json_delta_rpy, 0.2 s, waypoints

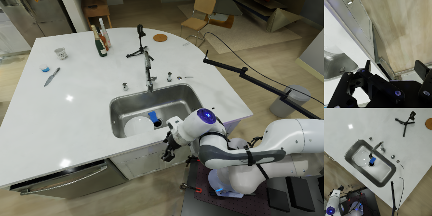R -31 372 239, -14 43 -89, -99 -15 8, 89. Camera -308 298 978, 58 17 -80, 27 -96 0

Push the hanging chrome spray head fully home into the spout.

{"arm": {"position": {"x": 35.8, "y": 20.4, "z": 0.0}, "rotation": {"roll": 2.3, "pitch": -0.5, "yaw": 0.1}}}
